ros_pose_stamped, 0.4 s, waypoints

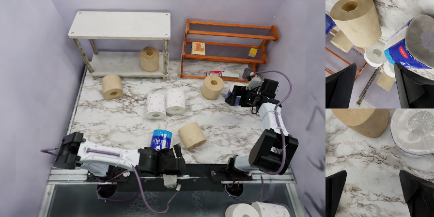R 347 -346 141, 70 30 -64, 14 -94 -30, 90. L 82 -10 151, 41 -44 -80, -12 84 -52, 64. Camera -159 39 958, 49 -1 -87, -1 -100 0
right_pose: {position: {x: 0.3470, y: -0.3459, z: 0.1408}, orientation: {x: -0.906, y: -0.003, z: -0.390, w: 0.166}}
right_gripper: {position: 0.0898}
left_pose: {position: {x: 0.0822, y: -0.0104, z: 0.1507}, orientation: {x: -0.112, y: 0.942, z: -0.255, w: 0.188}}
left_gripper: {position: 0.0643}

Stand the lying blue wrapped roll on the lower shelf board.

right_pose: {position: {x: 0.3472, y: -0.3458, z: 0.1410}, orientation: {x: -0.906, y: -0.004, z: -0.390, w: 0.166}}
left_pose: {position: {x: 0.0379, y: 0.0242, z: 0.0762}, orientation: {x: 0.163, y: 0.956, z: -0.086, w: 0.228}}
left_gripper: {position: 0.0640}
